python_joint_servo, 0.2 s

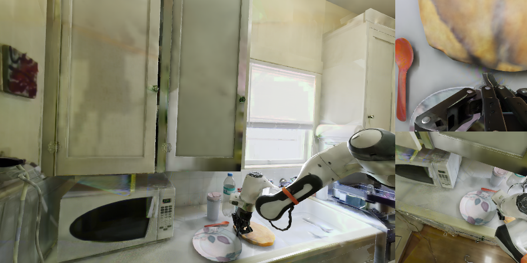R joints -65 49 54 -112 -65 146 -60, 643 -135 23, 25 -2 -97, -97 6 -25, 0. Camera 95 509 549, 83 -55 -1, -55 -83 5
arm.servo_j([-1.133, 0.855, 0.939, -1.961, -1.127, 2.543, -1.046])
arm.gripper.move(0.000)

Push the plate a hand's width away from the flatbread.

arm.servo_j([-1.059, 0.910, 0.907, -1.873, -1.148, 2.557, -1.030])
arm.gripper.move(0.001)
